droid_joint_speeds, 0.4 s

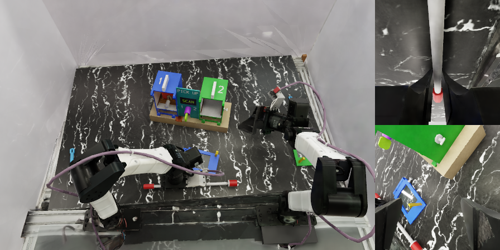R joints -5 76 35 3 -47 10, 312 -199 131, 59 69 -42, 41 -70 -58, 89. L joints -62 96 49 -45 0 28, 120 114 13, -1 1 -100, -100 -1 1, 10. Camera -184 18 967, 51 1 -86, -2 -100 -3

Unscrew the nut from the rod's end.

[0.00, 0.00, 0.00, 0.00, 0.00, 0.00, 0.00, -0.01, -0.12, 0.14, -0.25, 0.01, 0.00, 1.00]
